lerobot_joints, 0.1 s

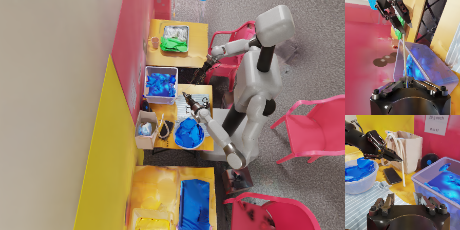R joints -102 43 43 123 28 -15 -34, 355 -166 246, 57 67 -47, 76 -65 -1, 40. L joints 41 -44 23 -115 45 -5 18, 431 -66 265, 47 -81 -35, -22 28 -93, 3. Camera 468 826 1669, 2 -45 -89, -100 -6 1
{"right_j1.pos": -101.6, "right_j2.pos": 42.5, "right_j3.pos": 43.4, "right_j4.pos": 123.2, "right_j5.pos": 28.1, "right_j6.pos": -15.1, "right_j7.pos": -34.4, "right_grip.pos": 45, "left_j1.pos": 40.9, "left_j2.pos": -44.3, "left_j3.pos": 23.3, "left_j4.pos": -115.2, "left_j5.pos": 45.3, "left_j6.pos": -4.8, "left_j7.pos": 18.0, "left_grip.pos": 4}

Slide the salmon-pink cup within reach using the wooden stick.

{"right_j1.pos": -98.3, "right_j2.pos": 42.2, "right_j3.pos": 40.5, "right_j4.pos": 123.1, "right_j5.pos": 27.8, "right_j6.pos": -16.2, "right_j7.pos": -33.5, "right_grip.pos": 38, "left_j1.pos": 40.9, "left_j2.pos": -44.4, "left_j3.pos": 23.3, "left_j4.pos": -115.2, "left_j5.pos": 45.3, "left_j6.pos": -4.8, "left_j7.pos": 18.0, "left_grip.pos": 0}
